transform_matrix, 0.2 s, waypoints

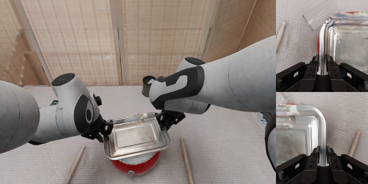R 380 -127 178, -4 20 -98, 18 -96 -21, 14. L 335 129 177, 3 -21 -98, 17 -96 21, 14. Camera -86 -2 834, 72 -2 -69, -3 -100 -1
right matrix: 0.984 0.176 -0.037 0.380 0.179 -0.963 0.202 -0.127 0.000 -0.206 -0.979 0.178; gripper: 0.014
left matrix: 0.985 0.170 0.029 0.335 0.172 -0.963 -0.209 0.129 -0.008 0.211 -0.977 0.177; gripper: 0.014

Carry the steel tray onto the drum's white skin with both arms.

right matrix: 0.983 0.182 -0.039 0.379 0.186 -0.960 0.208 -0.123 0.000 -0.211 -0.977 0.171; gripper: 0.000
left matrix: 0.984 0.174 0.032 0.335 0.177 -0.962 -0.210 0.126 -0.006 0.212 -0.977 0.172; gripper: 0.000
